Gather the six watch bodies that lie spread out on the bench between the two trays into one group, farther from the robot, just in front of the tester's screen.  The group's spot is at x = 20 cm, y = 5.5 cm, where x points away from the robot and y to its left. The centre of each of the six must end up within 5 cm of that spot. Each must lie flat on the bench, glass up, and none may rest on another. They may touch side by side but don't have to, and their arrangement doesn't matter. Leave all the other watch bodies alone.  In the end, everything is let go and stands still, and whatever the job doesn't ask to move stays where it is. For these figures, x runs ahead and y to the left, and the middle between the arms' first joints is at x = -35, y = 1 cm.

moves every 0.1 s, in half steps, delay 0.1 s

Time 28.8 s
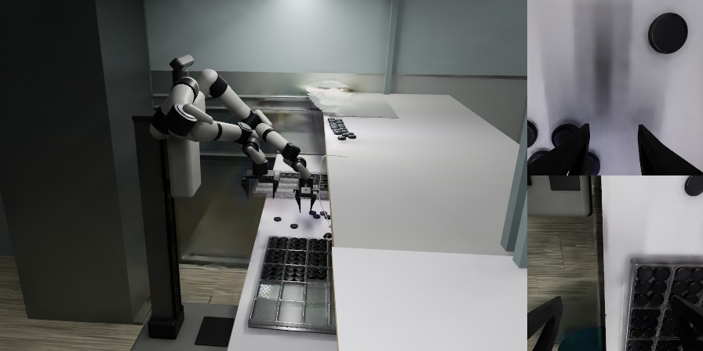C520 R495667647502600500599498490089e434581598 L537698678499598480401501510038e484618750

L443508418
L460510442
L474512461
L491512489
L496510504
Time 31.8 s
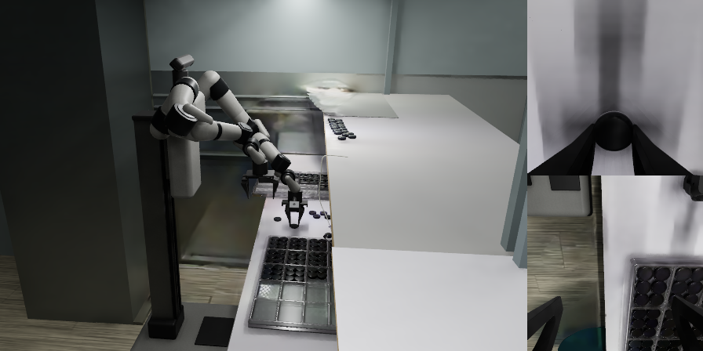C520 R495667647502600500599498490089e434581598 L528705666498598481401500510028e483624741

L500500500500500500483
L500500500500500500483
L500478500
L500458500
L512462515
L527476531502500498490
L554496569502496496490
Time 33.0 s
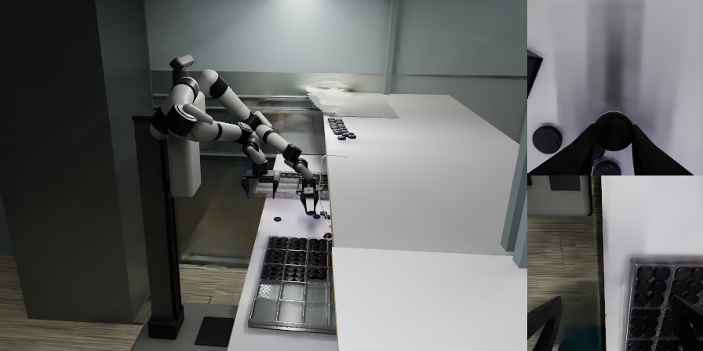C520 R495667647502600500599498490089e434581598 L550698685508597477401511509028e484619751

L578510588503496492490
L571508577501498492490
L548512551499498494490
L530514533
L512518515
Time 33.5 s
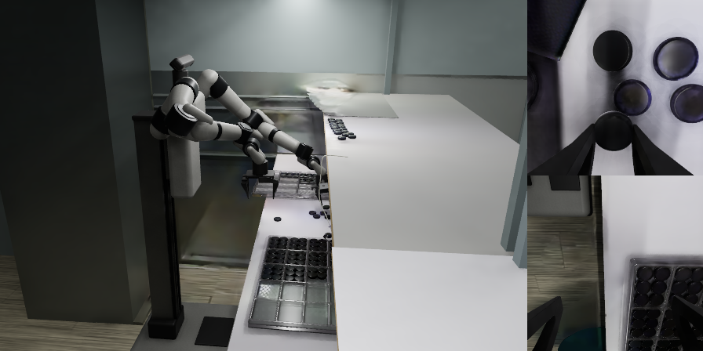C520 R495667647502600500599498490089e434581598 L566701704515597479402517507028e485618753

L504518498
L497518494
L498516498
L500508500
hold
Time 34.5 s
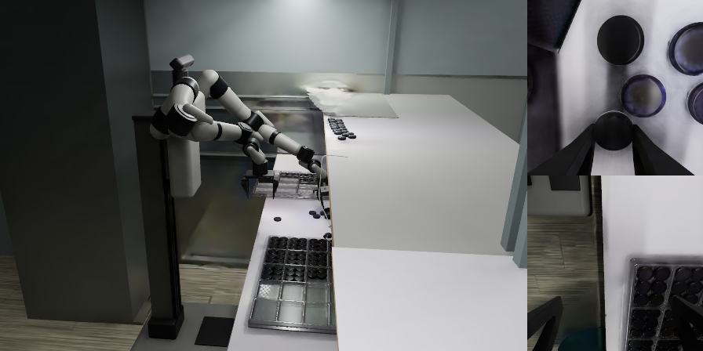C520 R495667647502600500599498490089e434581598 L567704703516596479402518507038e485619751

hold
hold
hold
L500478500
L500458500
L483466496
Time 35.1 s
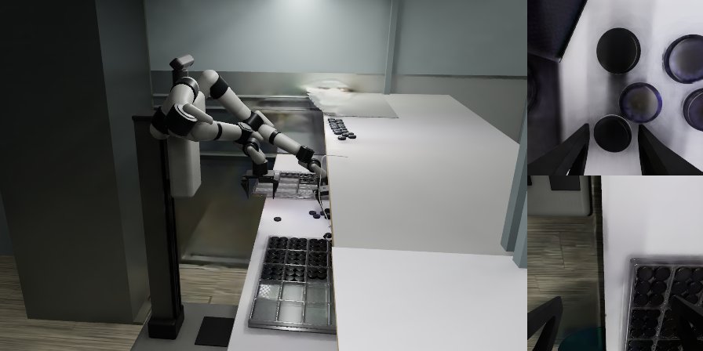C520 R495667647502600500599498490089e434581598 L565701700516596477402518508039e484618752

L474480501504498504500
L440494484503500508500
L415496473503502510500
L402498468501502510500
L404502470501500510500
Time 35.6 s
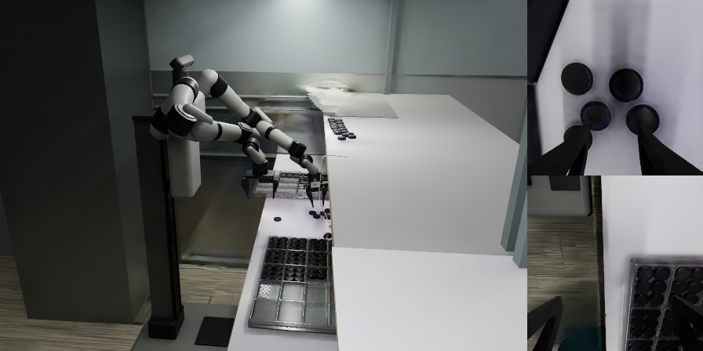C520 R495667647502600500599498490089e434581598 L550697694511597478401513510039e483617759

L404504472503500510500
L404504470503500510500
L404504464501502510500
L404506466501500510500
L410508471503500508500
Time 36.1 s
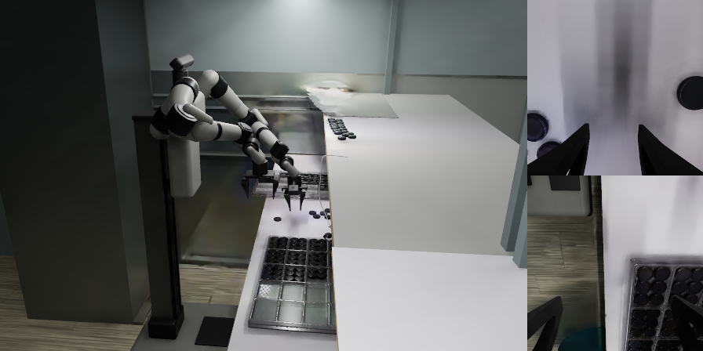C520 R495667647502600500599498490089e434581598 L526697685502598479401505511039e480619762

L417510473503500508500
L444510480
L464512486500500504500
L485506492
L494502497
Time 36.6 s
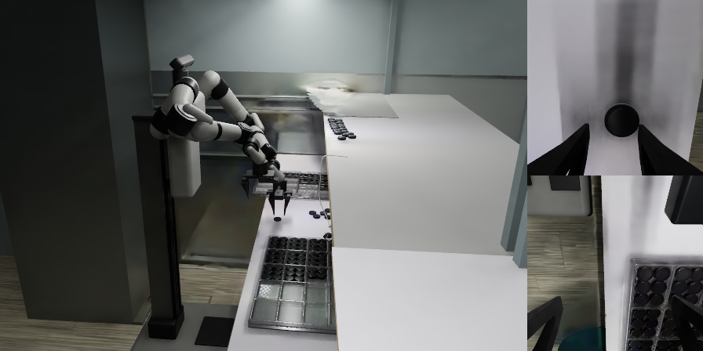C520 R495667647502600500599498490089e434581598 L513700681498598480401501511039e479622761

hold
hold
L496508500500500500512
L496518500500500500512
L496524500500500500507
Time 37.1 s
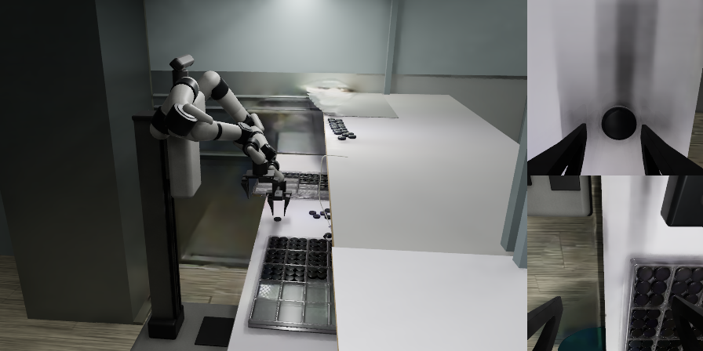C520 R495667647502600500599498490089e434581598 L513701681498598480401500510049e478623761

L498524500
L502516500
L500512498
L502506498
L502504498
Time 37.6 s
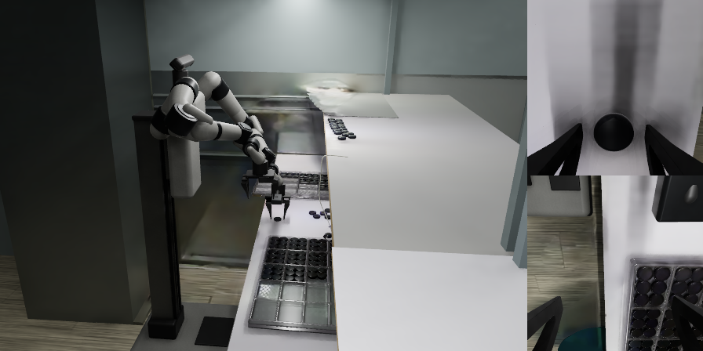C520 R495667647502600500599498490089e434581598 L512705682498598481400500510050e477625760

hold
hold
hold
hold
hold
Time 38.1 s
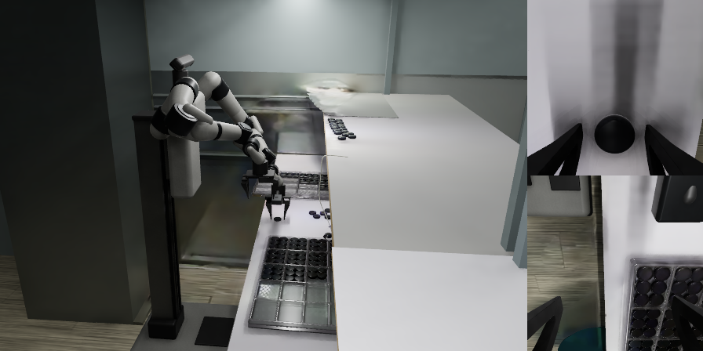C520 R495667647502600500599498490089e434581598 L512705681498598481401500510050e477625760

hold
L500500500500502500461
L500500500500502500461
L500500502500500502474
L500500502500500502484
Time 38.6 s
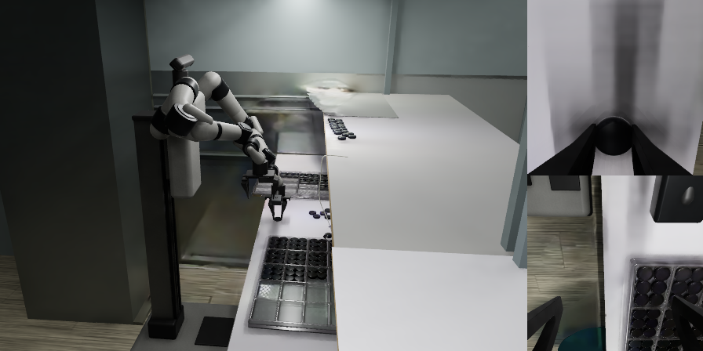C520 R495667647502600500599498490089e434581598 L512705681498598480401500511028e478624760

L500500502500500500484
L500500502500500500484
L500478502
L500456500
L513458505
L532476519
L563490542
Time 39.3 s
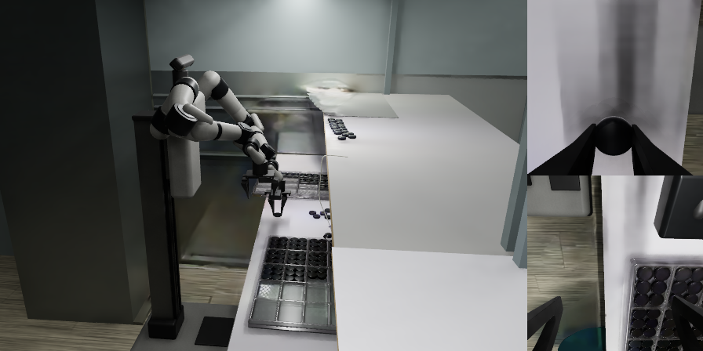C520 R495667647502600500599498490089e434581598 L513699681498598479401500512028e479621761

L586492551
L601492556
L598496554
L596500552
L596500552
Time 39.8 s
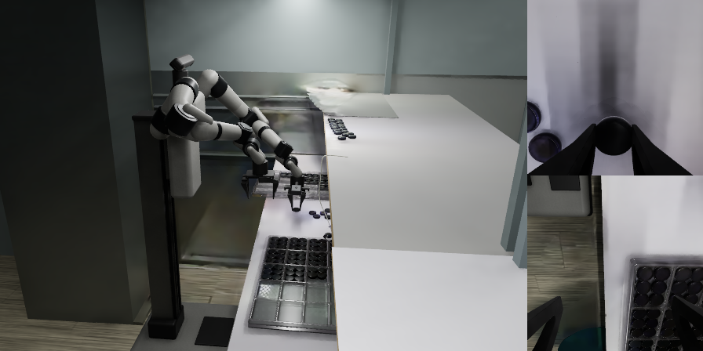C520 R495667647502600500599498490089e434581598 L534699693497598480401500511028e481617762

L587504543
L578504530
L550510517
L531514507
L512516499
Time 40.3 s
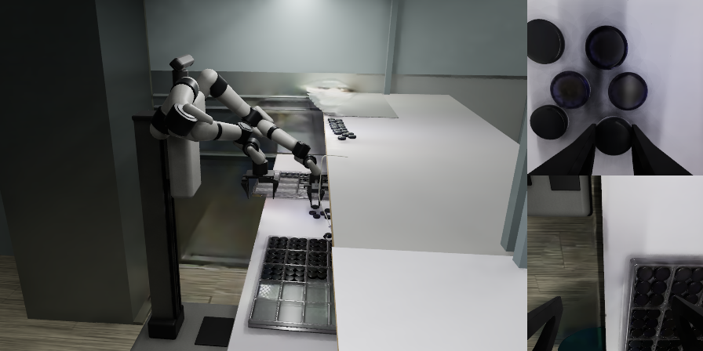C520 R495667647502600500599498490089e434581598 L554702704498598481401500510028e484615757

L503516492
L497518494
L498516496
L502506496
L502500496
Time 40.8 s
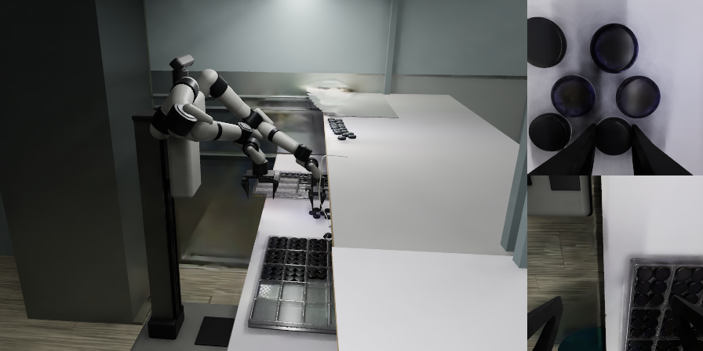C520 R495667647502600500599498490089e434581598 L555705704498598481401500511028e485617754

hold
hold
L502500498500500500514
L502500498500500500512
L500500498498500500510
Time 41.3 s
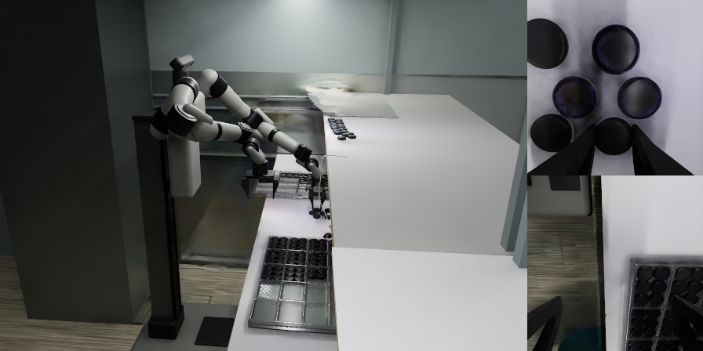C520 R495667647502600500599498490089e434581598 L555705704498598481401500511038e485617754

hold
hold
hold
L502478500
L502456500
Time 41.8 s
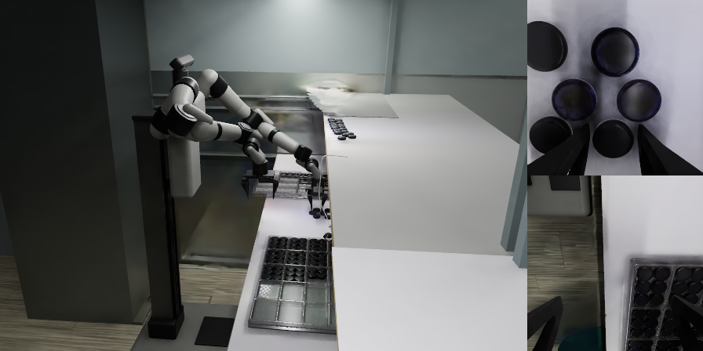C520 R495667647502600500599498490089e434581598 L554704702497598480401500512038e484616756

L476442501
L453438515
L446442520
L456444525
L482464518
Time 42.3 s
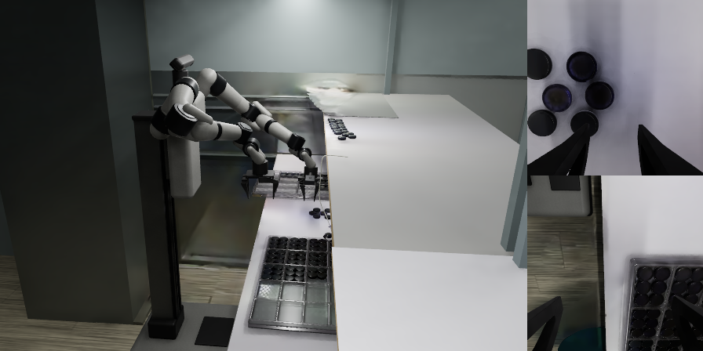C520 R495667647502600500599498490089e434581598 L544690702496598478401499513038e483611765

L497486510
L501504510
L499504506
L499504506
L498504504
L498502502
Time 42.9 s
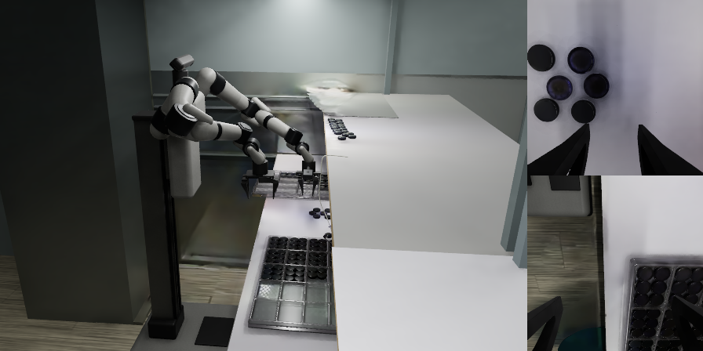C520 R495667647502600500599498490089e434581598 L544687703498598479401500513038e482608768

hold
hold
hold
hold
hold
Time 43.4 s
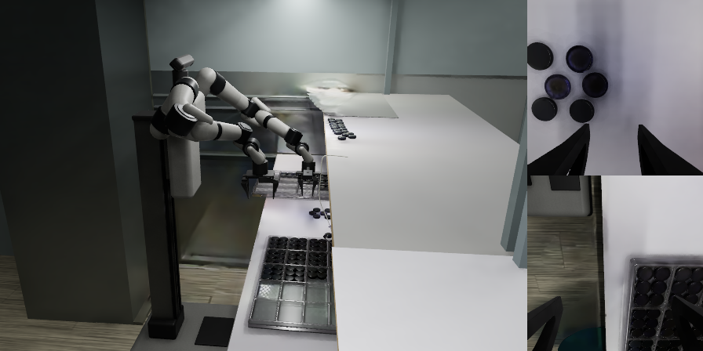C520 R495667647502600500599498490089e434581598 L544687703498598479401500512038e482608768

hold
hold
hold
hold
hold
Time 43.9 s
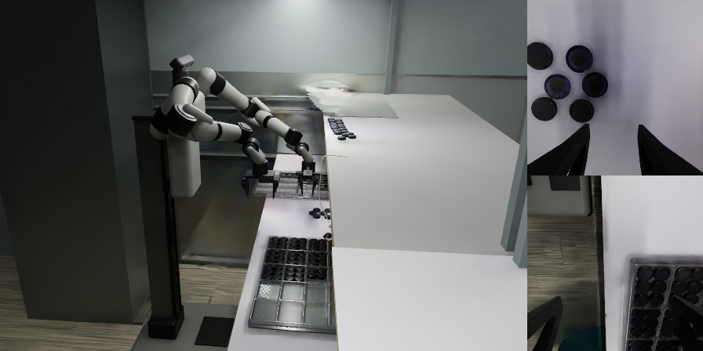C520 R495667647502600500599498490089e434581598 L544687703498598479401500512038e482608768

hold
hold
hold
hold
hold
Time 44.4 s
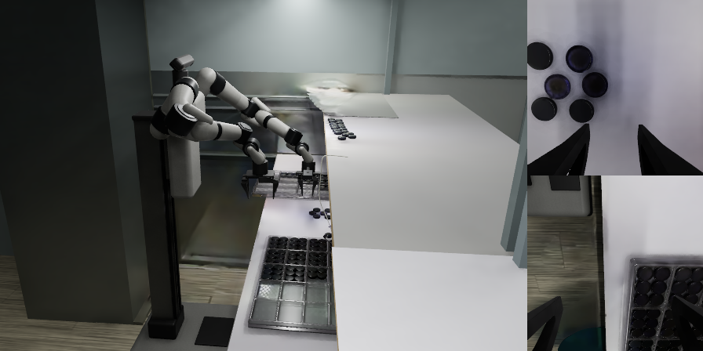C520 R495667647502600500599498490089e434581598 L544687703498598479401500512038e482608768

done
